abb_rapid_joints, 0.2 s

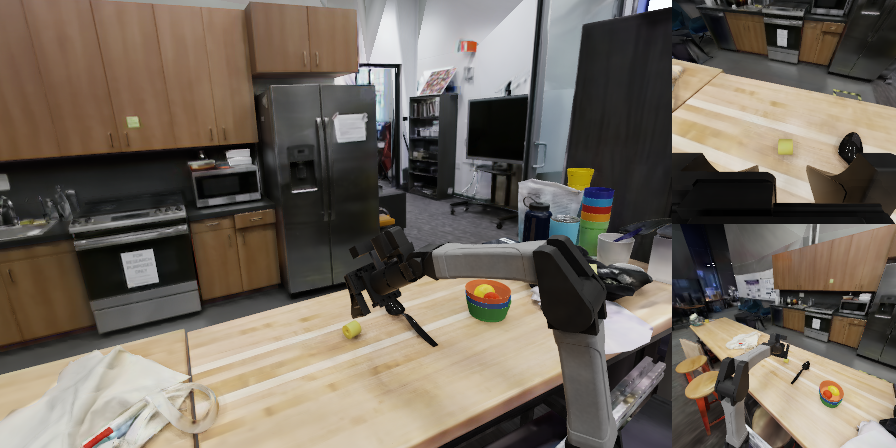R joints 18 103 89 -21 3 2, 480 154 107, 79 22 -58, 27 -96 0, 74. Camera -213 547 572, 87 -41 -29, -44 -90 -6
MoveAbsJ [18.5,102.9,88.8,-21.3,2.5,1.7], vmax, fine, tool0;
g_MoveTo 73.8;

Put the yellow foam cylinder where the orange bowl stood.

MoveAbsJ [18.4,103.4,89.3,-21.3,2.5,1.9], vmax, fine, tool0;
g_MoveTo 73.7;
